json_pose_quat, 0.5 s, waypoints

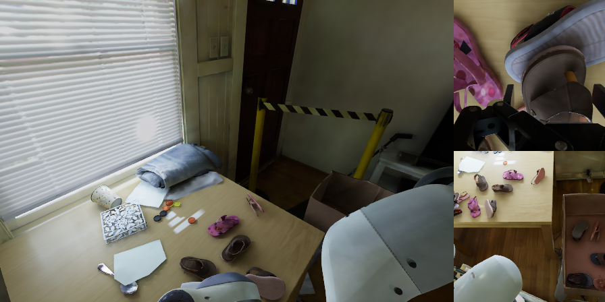R 383 621 56, 14 -19 -97, -25 94 -22, 85. Camera 176 702 754, 73 -45 -52, -51 -86 3
{"arm": {"position": [0.383, 0.621, 0.056], "rotation": [0.058, -0.132, 0.984, -0.104], "gripper": 0.085}}

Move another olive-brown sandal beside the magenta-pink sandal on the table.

{"arm": {"position": [0.382, 0.622, 0.055], "rotation": [0.064, -0.133, 0.984, -0.104], "gripper": 0.025}}
